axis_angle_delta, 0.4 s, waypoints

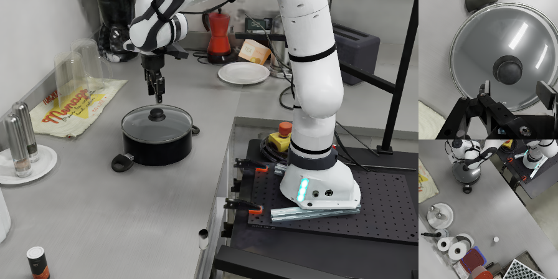R 505 -257 200, 0 0 -100, -57 82 0, 65. Camera 91 1143 947, 14 -84 -53, -99 -16 0

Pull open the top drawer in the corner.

position: -8.5 -8.0 -3.7; rotation: -0.26 0.32 -0.91 26.4; gripper: 6.6
